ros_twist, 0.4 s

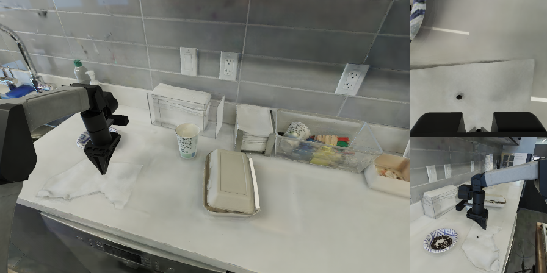R 395 74 55, 2 1 -100, 17 -99 0, 5. Camera 53 -374 564, 75 24 -62, 32 -95 2

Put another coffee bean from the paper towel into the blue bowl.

twist: {linear: {x: 0.000, y: 0.000, z: -0.001}, angular: {x: 0.00, y: 0.01, z: 0.00}}
gripper: {position: 0.000}
